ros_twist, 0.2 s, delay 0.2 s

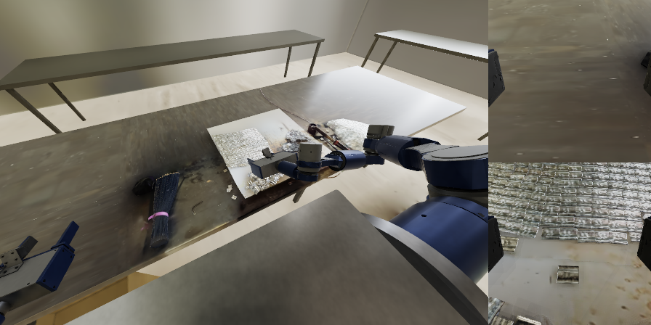R 503 -284 77, 81 -1 -59, 0 -100 0, 86. L 450 398 135, 93 0 -36, -1 -100 -1, 86. Base. Head -25 50. Camera 114 -28 594, 58 -28 -76, -42 -91 0

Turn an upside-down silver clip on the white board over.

right_twist: {linear: {x: 0.002, y: -0.008, z: -0.016}, angular: {x: 0.02, y: -0.02, z: -0.04}}
right_gripper: {position: 0.086}
left_twist: {linear: {x: 0.000, y: 0.000, z: 0.000}, angular: {x: 0.00, y: 0.00, z: 0.00}}
left_gripper: {position: 0.086}
cmd_vel: {linear: {x: 0.000, y: 0.000}, angular: {z: 0.00}}
head: {pan: 0.00, tilt: 0.00}
